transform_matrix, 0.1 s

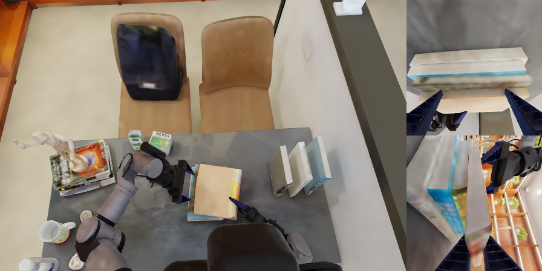R 316 -67 81, 63 77 0, 0 0 100, 18. L 378 92 91, -9 -49 -87, 98 -18 0, 103. Camera 80 57 1268, 41 -2 -91, -6 -100 0
right matrix: -0.773 0.000 0.635 0.316 0.635 0.000 0.773 -0.067 0.001 1.000 0.000 0.081; gripper: 0.018
left matrix: 0.157 0.983 -0.090 0.378 0.852 -0.181 -0.491 0.092 -0.499 0.000 -0.867 0.091; gripper: 0.103

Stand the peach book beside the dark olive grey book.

right matrix: -0.773 0.000 0.635 0.317 0.635 0.000 0.773 -0.067 0.001 1.000 0.000 0.086; gripper: 0.000
left matrix: 0.156 0.984 -0.089 0.378 0.853 -0.180 -0.490 0.092 -0.499 0.001 -0.867 0.091
